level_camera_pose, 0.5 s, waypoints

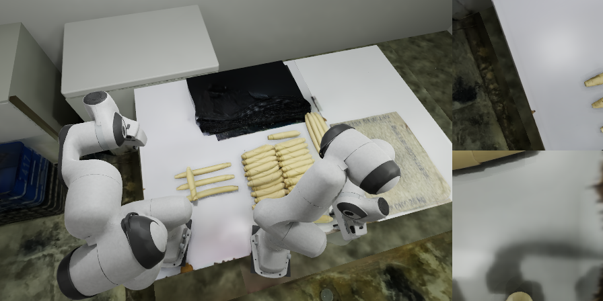R 539 1184 248, -28 96 2, 18 7 -98, 44. L -390 872 472, -3 100 -4, 99 3 -10, 78. Camera 1209, 2 89 46, 100 -2 0
R635796312472596502518507402044 L402718368497600496599503490078

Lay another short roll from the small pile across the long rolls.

R620784310473593526501528404044
